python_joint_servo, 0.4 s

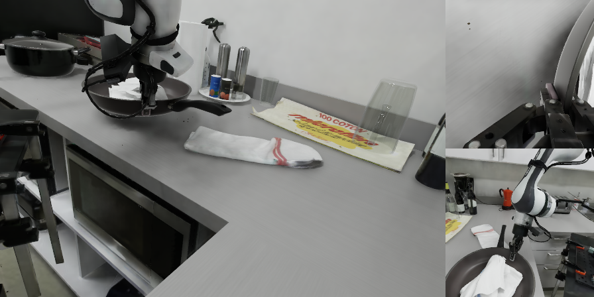R joints -16 27 34 -142 48 168 -33, 437 186 69, 0 42 -91, 0 91 42, 7. Camera 314 -510 312, 42 80 -43, 91 -40 14
arm.servo_j([-0.286, 0.468, 0.589, -2.479, 0.834, 2.930, -0.574])
arm.gripper.move(0.007)

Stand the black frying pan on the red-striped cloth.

arm.servo_j([-0.307, 0.444, 0.381, -2.322, 0.641, 2.725, -0.471])
arm.gripper.move(0.000)
